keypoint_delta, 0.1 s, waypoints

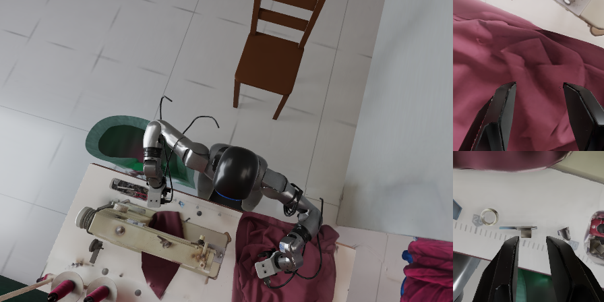R -272 1166 81, -2 93 -38, -100 0 4, 22. L 131 1088 -170, -50 86 -15, -30 -1 95, 40. Camera 1201, 0 97 23, 100 0 0

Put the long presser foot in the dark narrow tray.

R504519499507500501498501501 L500501500498498504500499496
